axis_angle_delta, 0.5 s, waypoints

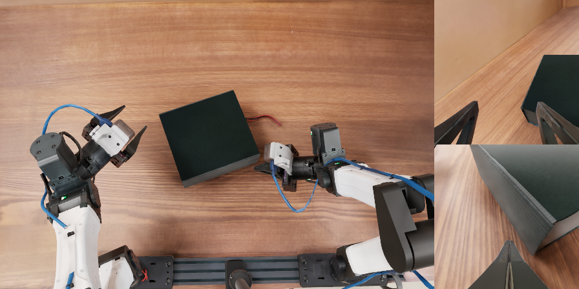R 239 -63 39, 12 85 -51, 98 -18 -7, 0. L 313 226 196, 78 -59 -23, -63 -70 -34, 60. Camera 30 57 935, 29 -2 -96, -2 -100 1

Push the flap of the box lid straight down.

right position: 0.6 -4.3 8.3; rotation: 0.41 -0.86 0.31 4.2; gripper: 6.0
left position: 0.0 0.0 0.0; gripper: 6.0
